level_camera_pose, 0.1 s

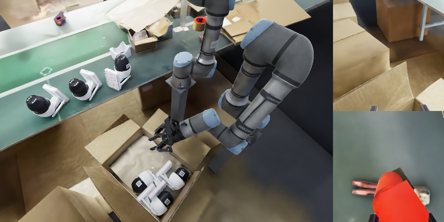R 340 806 1334, 0 100 0, 27 0 -96, 49. L -68 785 309, -84 52 -17, -20 0 98, 44. Camera 995, 0 85 53, 100 0 0
R585701583500600500527500404049 L483696327416552483480500598044

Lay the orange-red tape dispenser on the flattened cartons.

R611700594500600500518500402010 L483696327416552483480501598044
